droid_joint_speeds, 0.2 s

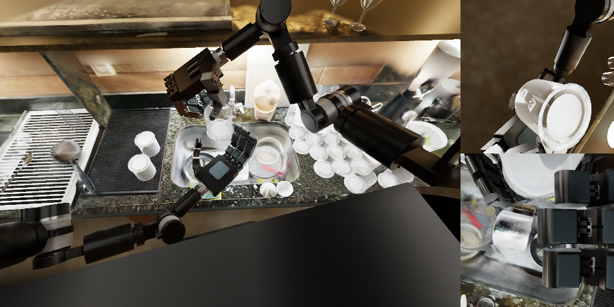R joints 163 -79 -108 -59 -104 -95 138, 473 -58 309, -12 -42 -90, -53 -74 42, 0, tips -114 -75 122, -86 -81 108, -54 -87 105, -34 -107 98. L joints -111 -82 -14 62 107 -32 -136, 428 -61 244, 10 7 99, -11 -99 8, 114, tips -110 44 143, -161 174 130, -135 196 128, -107 212 121. Torso joints 120. Base. Head -14 57. Camera 40 -17 767, 53 -13 -84, -24 -97 0

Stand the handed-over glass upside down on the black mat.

[0.00, 0.00, 0.00, 0.00, 0.00, 0.00, 0.00, 1.00, 0.000, 0.000, 0.000, 0.000, 0.000, 0.000, 0.000, 0.000, 0.000, 0.000, 0.000, 0.000, -0.12, 0.02, 0.00, 0.00, 0.04, 0.01, 0.05, 0.00, 0.000, 0.000, 0.000, 0.000, 0.000, 0.000, 0.000, 0.000, 0.000, 0.000, 0.000, 0.000, 0.000, 0.000, 0.000, 0.00, 0.00, 0.00]
